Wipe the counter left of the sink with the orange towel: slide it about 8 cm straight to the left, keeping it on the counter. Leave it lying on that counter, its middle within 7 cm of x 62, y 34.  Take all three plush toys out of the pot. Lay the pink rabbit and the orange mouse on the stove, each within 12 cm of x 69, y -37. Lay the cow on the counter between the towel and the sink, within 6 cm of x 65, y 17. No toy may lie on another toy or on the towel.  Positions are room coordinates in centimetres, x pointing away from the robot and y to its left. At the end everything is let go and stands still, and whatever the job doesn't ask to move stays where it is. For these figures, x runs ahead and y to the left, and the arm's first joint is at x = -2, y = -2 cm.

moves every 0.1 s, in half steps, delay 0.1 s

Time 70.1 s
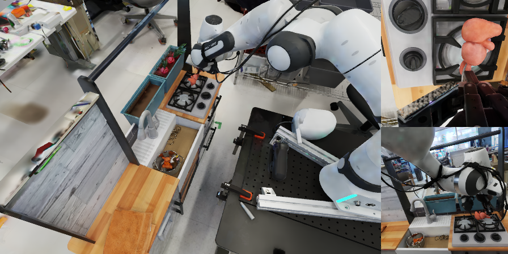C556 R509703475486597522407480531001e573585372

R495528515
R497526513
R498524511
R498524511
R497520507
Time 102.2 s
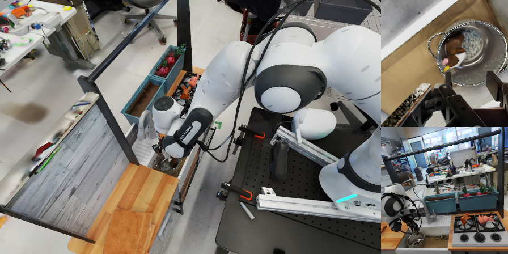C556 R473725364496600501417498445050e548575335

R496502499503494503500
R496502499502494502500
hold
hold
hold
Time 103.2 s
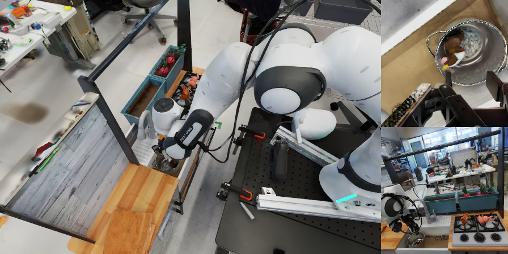C556 R472725363496600502419498442050e548576335

R505562460500482500500
R506572455500482500500
R505570470500488502500
R505564485498494502500
R502552498
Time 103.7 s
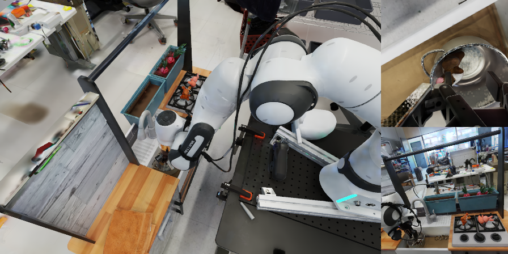C556 R475737357496600503425499434050e546583333

R498544502
R488532501
R481524496
R473512492
R470502486
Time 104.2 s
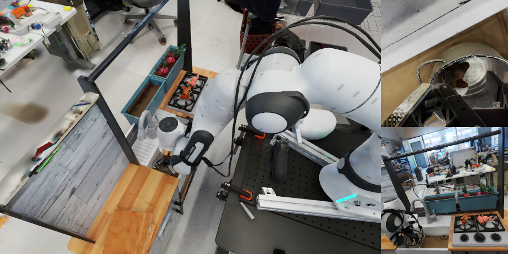C556 R474743357495600503426498433050e546589333

R480486486
R493474489
R507474496
R515476503497504497500
R522476505497504495500
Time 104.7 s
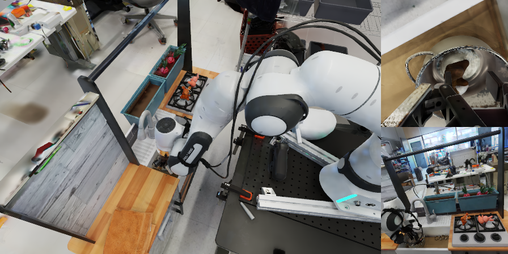C556 R471742357493600504426497432050e546590332

R527476508495504495500
R531476509495504495500
R530476507495502495500
R525478502495502495500
R522480497495502497500
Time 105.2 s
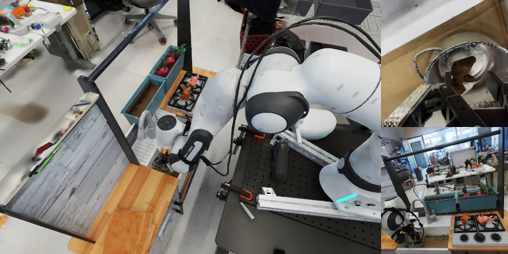C556 R472741359494600504426498433050e546589333

R519480494495502497500
R517482492
R515482493
R513482493
R509486494
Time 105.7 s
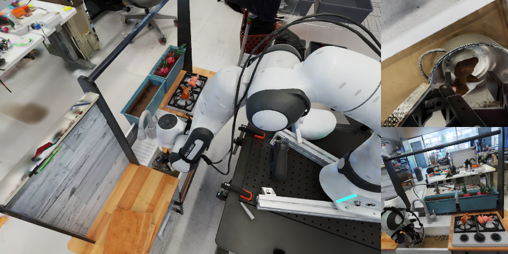C556 R474740359495600504426498433050e546587334

R507492494
R503498495
R502502498
R500504498
R498504500
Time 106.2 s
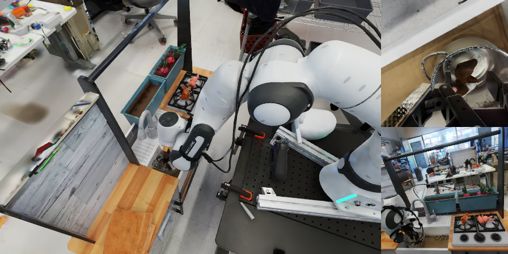C556 R475738358495600502425498434050e547585335

R498504502
R497504503
R497504503
R497504503
R497504503
R497504503
R497504503
R497504503
R497504503
R497504503
R498504502
R498504502
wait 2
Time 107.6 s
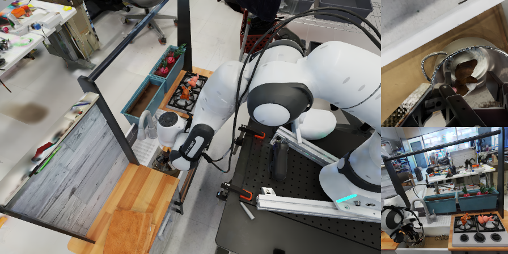C556 R475738358495600502425498434050e547585335

hold
hold
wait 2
R498504502493510489500
R495510503485518481500
R489518505483522481500
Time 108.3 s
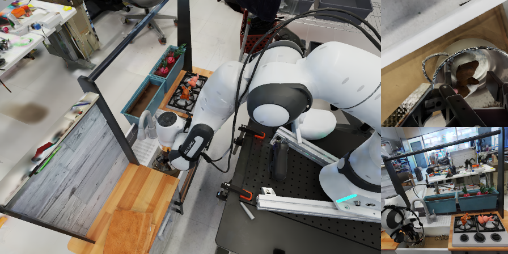C556 R475739359499600501425499434050e547586335

R482526500485522487500
R484534493488516494500
R487538487492512500500
R490536484494510501500
R490526484496508501500
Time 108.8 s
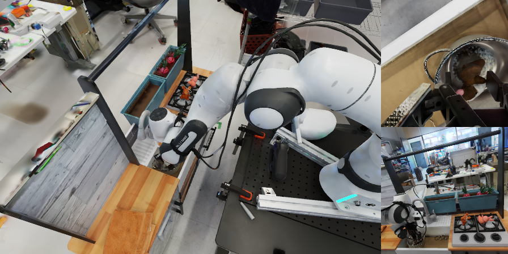C556 R475742361506600495421502439050e547592337

R493520485496508501500
R493518485496508501500
R494518485496508501500
R494514485496508501500
R494508485496508501500
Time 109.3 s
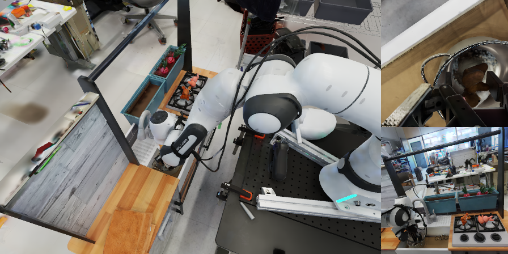C556 R475746360506600495420502439050e547596337

R493504485496508501460
R493502485496508501460
R494500485496508501460
R494500485496508501464
R495500489498506500473
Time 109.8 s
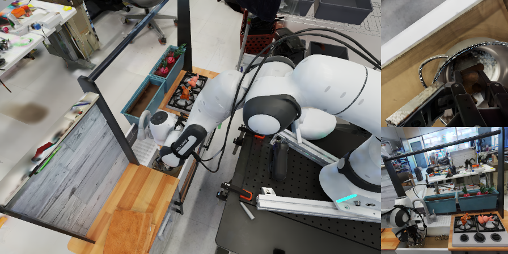C556 R474747359506600494419501441023e547597337

R498500492498504500477
R499502496500502500477
R500502498500500500477
hold
hold
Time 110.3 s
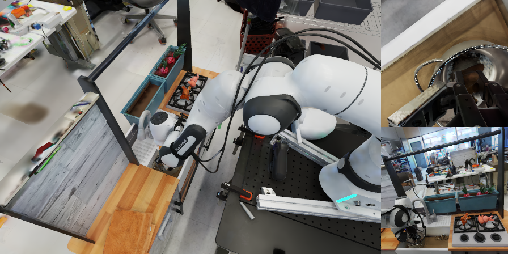C556 R474747358506600493418501442023e547596337

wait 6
R504478499
R508456500
R508424500
R512396499
R516362498500502500490
R522338497
R514336472500506498490
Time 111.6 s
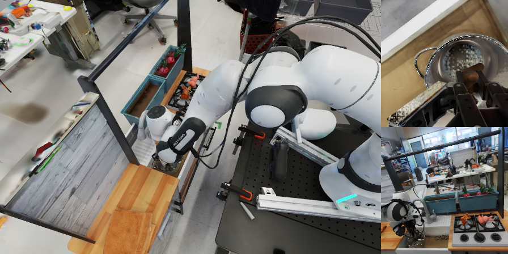C556 R471733359503600494418499442022e547586336

R507342449500510498490
R497386425500512498490
R490428410500512500490
R483464409500512500490
R494486438500510500490
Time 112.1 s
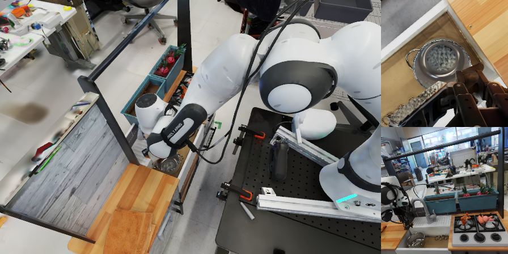C556 R464714347502600493415498447022e548571331

R489492445502510500490
R480492447502510502490
R471492443502510502490
R471494453502508502490
R471508464502508502490
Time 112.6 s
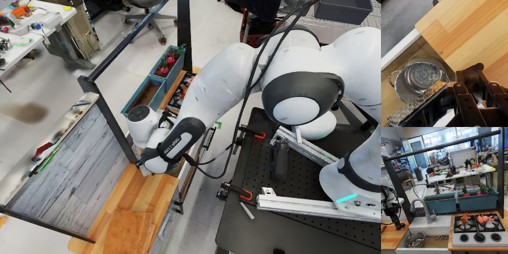C556 R460713334501600492413497451022e546571325

R476520475502508502490
R480528484502508502490
R481528488502506502490
R487528497502506502490
R492524502
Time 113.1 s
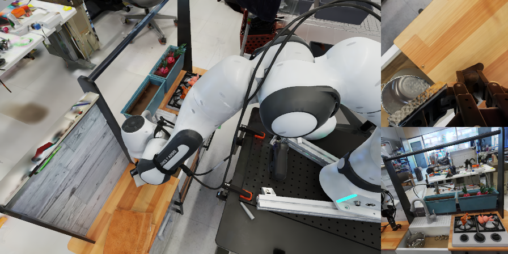C556 R457716328500600492411496454022e545574321

R495522507
R496520509
R496520509
R495520507
R495516507
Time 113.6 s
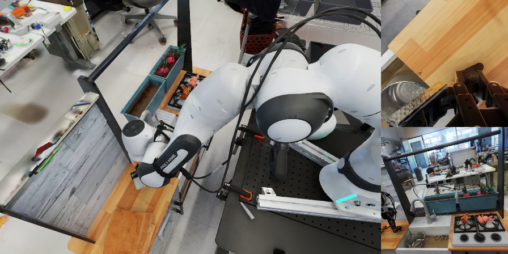C556 R457720327501600491411497455022e544578321

R495510507505502503524
R494504508505502503524
R494500510503502503524
R494500510503502503516
R494500512503502503507
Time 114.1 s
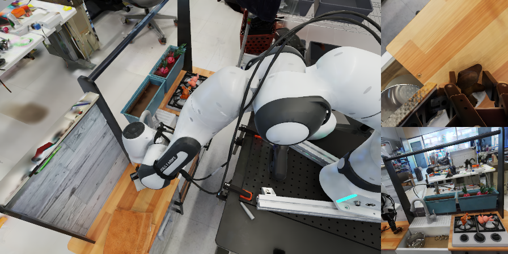C556 R457722327501600492411497455047e544579321

R496500509
R499502504
hold
hold
hold
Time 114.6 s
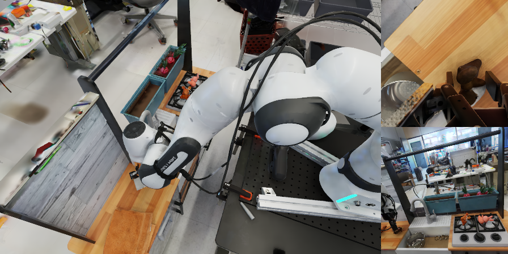C556 R456722328499600493410496456047e544579320

hold
hold
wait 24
R506470501
R514440499
R530408495500500500540
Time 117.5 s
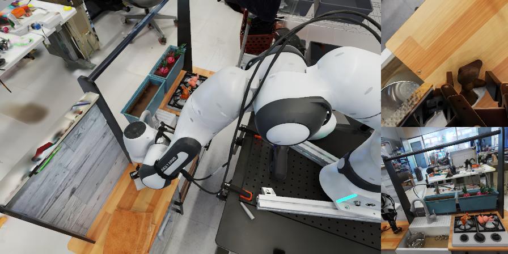C556 R456720328499600493410496456047e545575320

R545386492500500500540
R568382482500500500538
R587384476500500498529
R588398474500500498519
R582408473500498498510
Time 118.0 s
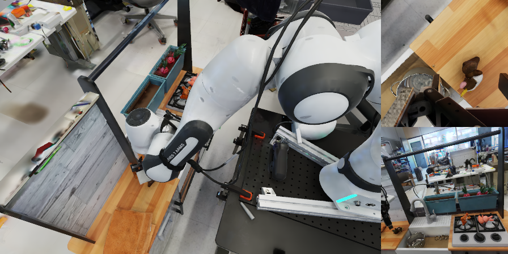C556 R465701327499600493410496456087e550558319

R557438479
R536464486
R516484490
R503498493
R494502493
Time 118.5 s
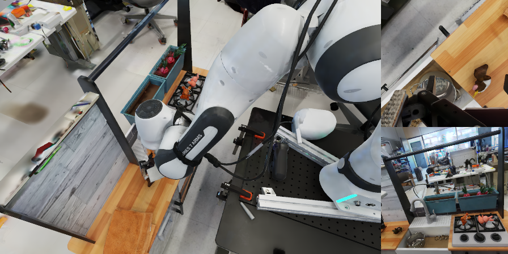C556 R473693325500600493410497456088e556546318

R490500494
R490500494
R491500496
R493500497
R494500499
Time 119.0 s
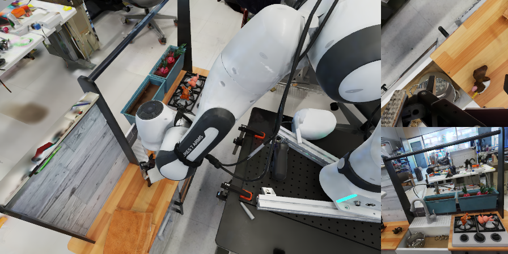C556 R473693324500600493411497455088e556546318

R494502501
R494502501
R496502501
R496502501
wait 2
R500504500
R500504500
R500504500
hold
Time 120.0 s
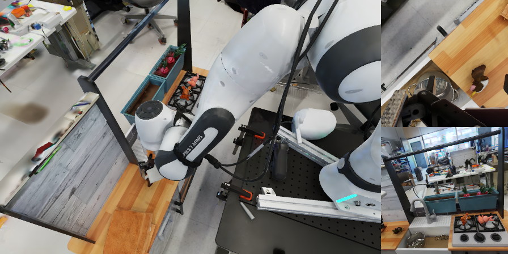C556 R472693324499600493411496455088e556547318

hold
hold
hold
hold
hold
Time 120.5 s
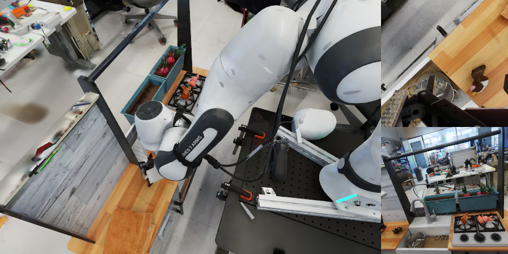C556 R472693324499600493411496455088e555547318

hold
hold
hold
hold
hold
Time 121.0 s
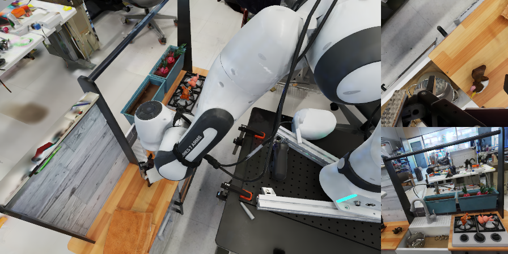C556 R472693324500600493411496455088e555547318

hold
hold
hold
hold
hold
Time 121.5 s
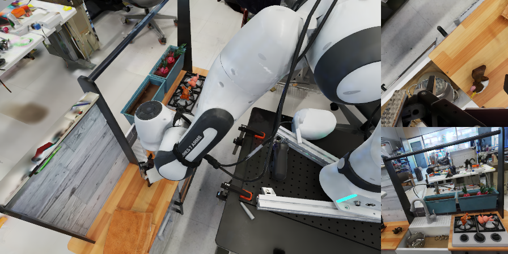C556 R472693324500600493411497455088e555547318

done
